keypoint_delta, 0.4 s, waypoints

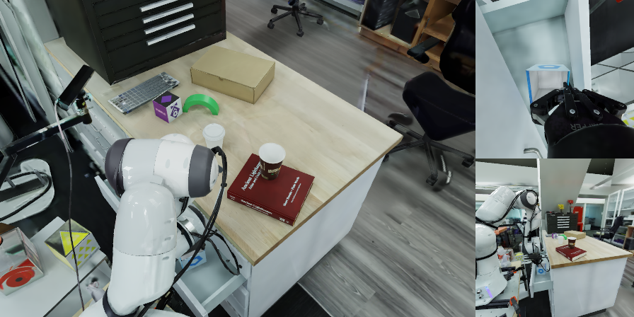R -211 1197 604, 0 100 0, -88 0 -47, 3. Camera 1017, 0 75 66, 100 0 0

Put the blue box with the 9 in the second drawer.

R493533506498500498506501501
